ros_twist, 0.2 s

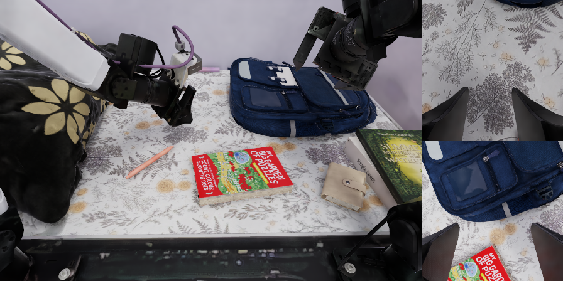R 324 -239 204, 82 -14 -55, -34 -90 -29, 87. L 378 56 73, 57 -64 -52, -80 -57 -17, 52. Camera -168 2 437, 76 -2 -65, -2 -100 1

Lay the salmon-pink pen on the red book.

right_twist: {linear: {x: 0.000, y: 0.000, z: 0.000}, angular: {x: 0.00, y: 0.00, z: 0.00}}
right_gripper: {position: 0.087}
left_twist: {linear: {x: -0.101, y: 0.077, z: -0.003}, angular: {x: -0.11, y: 0.10, z: 0.48}}
left_gripper: {position: 0.051}
